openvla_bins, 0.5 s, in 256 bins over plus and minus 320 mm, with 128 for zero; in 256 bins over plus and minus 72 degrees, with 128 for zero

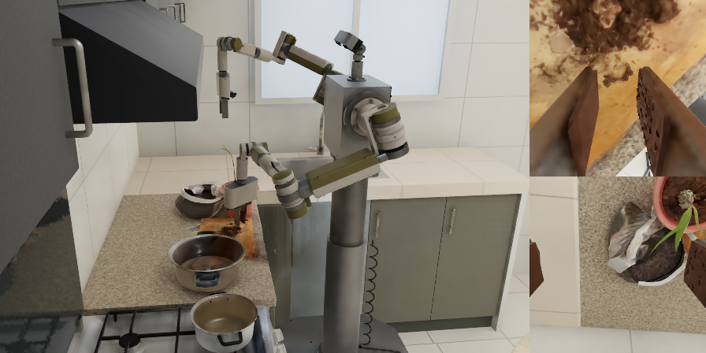R -180 -280 2206, 0 94 35, 19 34 -92, 84. L -97 173 1953, -6 91 42, 70 -26 66, 22. Camera 912, 0 -94 -34

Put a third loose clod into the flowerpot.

128 128 128 128 128 128 254 135 84 162 145 131 147 0
